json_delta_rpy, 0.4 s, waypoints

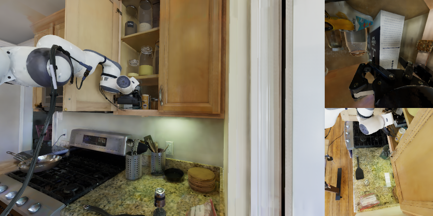R 866 219 638, 82 57 -7, -57 82 0, 88. Camera 48 -461 519, 90 43 1, 43 -90 2

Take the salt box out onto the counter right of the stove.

{"arm": {"position": {"x": 23.8, "y": -27.2, "z": 0.8}, "rotation": {"roll": 0.2, "pitch": 0.3, "yaw": 0.5}}}
